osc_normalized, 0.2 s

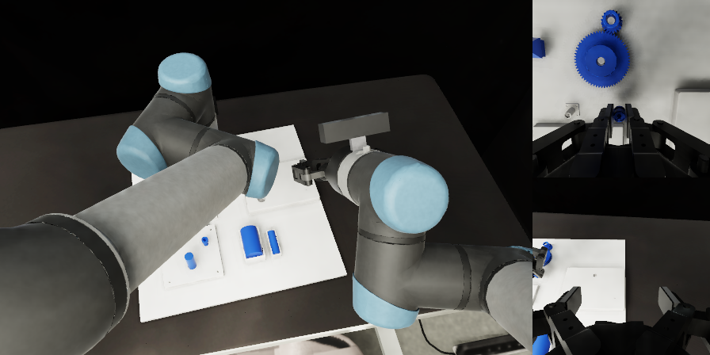R 563 -154 182, 70 10 -70, 14 -99 0, 85. L 642 69 40, 0 0 -100, 14 -99 0, 13. Camera 144 -13 756, 57 -4 -82, -9 -100 -1

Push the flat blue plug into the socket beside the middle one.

[0.000, 0.000, 0.000, 0.000, 0.000, 0.000, -1.00, -0.039, 0.148, 0.024, 0.000, 0.000, 0.000, 0.99]
